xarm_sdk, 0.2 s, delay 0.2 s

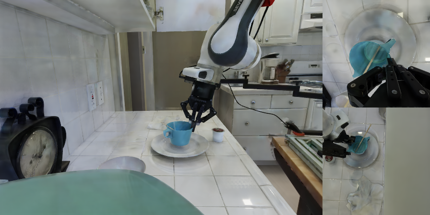R 463 -44 84, 24 10 -96, -97 -1 -25, 4. Camera 436 578 322, 21 -94 -25, -98 -21 -3
arm.set_servo_cartesian([463.5, -44.0, 83.9, -165.7, 5.2, -88.2])
arm.set_gripper_position(38)

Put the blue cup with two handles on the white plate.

arm.set_servo_cartesian([463.8, -43.0, 68.5, -165.9, 5.4, -88.2])
arm.set_gripper_position(0)
